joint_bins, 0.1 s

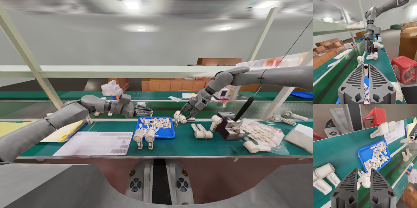R joints 21 -65 -115 -91 -3 42 48, 295 -186 193, 18 44 -88, 36 80 47, 52. L joints 75 65 13 -112 -42 8 -52, 251 67 261, 29 -89 -34, -95 -22 -23, 16. Base. Camera -238 27 601, 87 0 -50, 0 -100 0

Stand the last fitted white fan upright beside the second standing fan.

127 131 128 131 106 133 123 114 104 127 141 124 128 163 128 0 128 128 128
